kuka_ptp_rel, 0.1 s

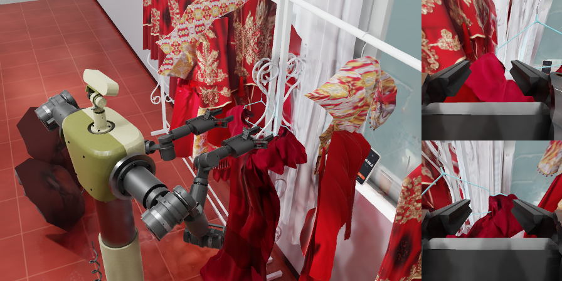R joints -68 101 59 -103 -47 50 39, 721 -138 1234, 100 -3 -1, -3 -100 -1, 69. L joints -109 -103 148 -86 70 61 -70, 726 114 1208, 100 -4 -1, -4 -100 0, 68. Torso joints 248. Base. Camera -486 -1230 2298, 53 63 -56, 77 -64 0

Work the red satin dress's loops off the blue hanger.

R: PTP_REL {A1 1.15, A2 -0.90, A3 -0.87, A4 0.70, A5 0.19, A6 0.84, A7 1.13}
R: GRIP(69.8)
L: PTP_REL {A1 -0.27, A2 0.00, A3 -0.22, A4 0.71, A5 0.08, A6 -0.35, A7 -0.50}
L: GRIP(70.2)
